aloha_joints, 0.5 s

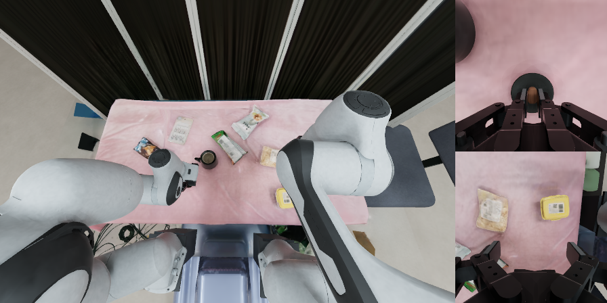R joints 1 -41 1 -154 1 112 45, 322 -240 301, -2 -1 -100, -100 -2 2, 85. L joints 23 -1 -36 -171 -13 170 46, 305 191 36, -1 -3 -100, -100 3 0, 12. Camera 142 -28 851, 37 3 -93, 6 -100 -1
[0.400, -0.015, -0.626, -2.986, -0.219, 2.970, 0.805, 0.15, 0.012, -0.716, 0.017, -2.689, 0.009, 1.948, 0.783, 1.00]

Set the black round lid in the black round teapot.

[0.295, -0.315, -0.605, -2.848, -0.331, 2.555, 0.830, 0.00, 0.012, -0.716, 0.017, -2.689, 0.009, 1.948, 0.783, 1.00]
